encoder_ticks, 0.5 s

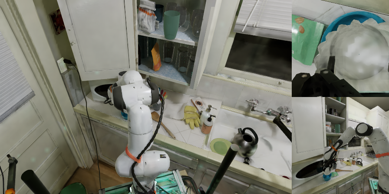R joints -7 22 6 -117 -6 142 30, 610 -21 104, 6 -3 -100, 46 89 0, 71. Camera -440 91 1193, 71 -17 -68, -24 -97 0
1963,2293,2117,718,1983,3660,2387,71

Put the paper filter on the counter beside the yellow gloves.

1953,2282,2112,702,1986,3665,2397,88
